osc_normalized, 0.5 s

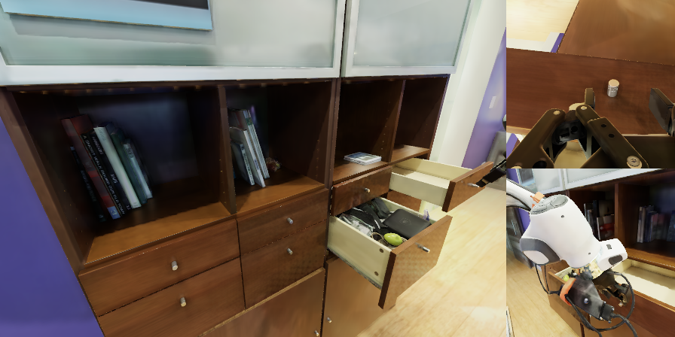R 432 -388 -41, 48 -5 -88, -17 97 -15, 58. Camera 55 626 309, 89 -29 -34, -33 -94 -6

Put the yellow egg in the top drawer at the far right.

[-0.112, 0.797, 0.138, -0.050, 0.315, 0.345, -0.32]
